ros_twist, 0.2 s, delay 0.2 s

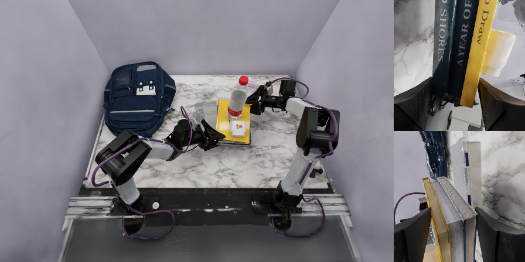R 452 -205 123, 42 84 -35, -5 -36 -93, 61. L 262 -64 119, 36 -89 -27, 11 -25 96, 59. Camera -111 43 853, 49 -1 -87, -1 -100 0

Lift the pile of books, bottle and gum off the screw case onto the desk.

right_twist: {linear: {x: -0.067, y: -0.080, z: -0.065}, angular: {x: 0.08, y: -0.09, z: -0.11}}
right_gripper: {position: 0.023}
left_twist: {linear: {x: -0.050, y: -0.060, z: -0.067}, angular: {x: 0.08, y: -0.05, z: -0.12}}
left_gripper: {position: 0.021}
